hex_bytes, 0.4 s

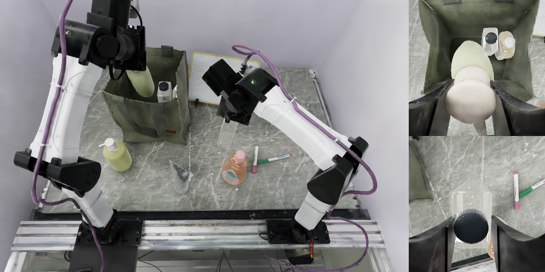R 111 604 438, 15 80 58, 95 5 -32, 44. L -177 470 510, 2 67 74, 100 2 -5, 45. Camera 852, 3 86 51, 100 -4 0

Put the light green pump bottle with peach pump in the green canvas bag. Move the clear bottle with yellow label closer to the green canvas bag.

7056798D281F7ED7C9FFF6C97209159056DD7DAFFF
